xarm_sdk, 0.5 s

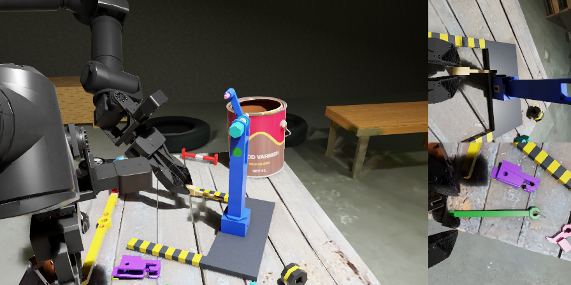R 281 -223 53, 1 0 -100, 23 -97 0, 54. L 473 46 61, 65 -33 -69, -52 -85 -8, 13. Camera 424 -588 467, 16 90 -41, 99 -17 0
right.set_servo_cartesian([281.2, -222.6, 52.8, 179.8, -0.4, 13.5])
right.set_gripper_position(493)
left.set_servo_cartesian([472.7, 46.2, 60.7, -173.4, -46.1, -36.0])
left.set_gripper_position(117)

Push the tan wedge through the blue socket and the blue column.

right.set_servo_cartesian([281.3, -222.6, 53.0, 179.8, -0.4, 13.4])
right.set_gripper_position(495)
left.set_servo_cartesian([446.8, 9.2, 36.6, -181.3, -44.3, -26.7])
left.set_gripper_position(0)
